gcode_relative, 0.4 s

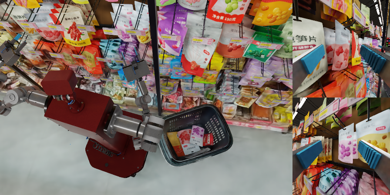R 410 -73 1055, 68 56 47, 64 -77 0, 74. L 320 622 1066, 79 -54 31, -56 -83 0, 74. Base. Head 19 26. Camera -217 -477 2044, 35 20 -92, 31 -95 -9

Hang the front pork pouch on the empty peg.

T1 G91 G1 X13.0 Y5.7 Z5.2 A0.2 B0.1 C-0.2 S74.0
T2 G91 G1 X12.8 Y-4.6 Z5.6 A0.0 B-0.2 C-3.1 S74.0
